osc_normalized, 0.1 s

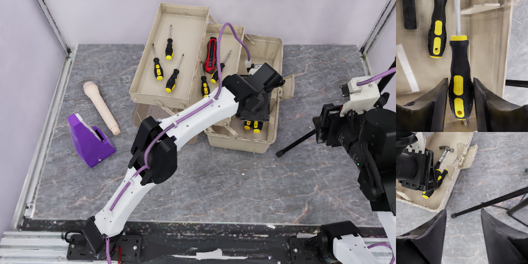R 248 -255 306, 92 17 -34, 18 -98 0, 46. L 368 -130 116, 46 -29 -84, -19 -96 22, 29. Camera -169 17 962, 50 3 -87, 2 -100 -3

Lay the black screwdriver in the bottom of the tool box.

[0.000, 0.000, 0.000, 0.000, 0.000, 0.000, -0.03, 0.006, -0.003, -0.025, 0.000, 0.000, 0.000, 1.00]
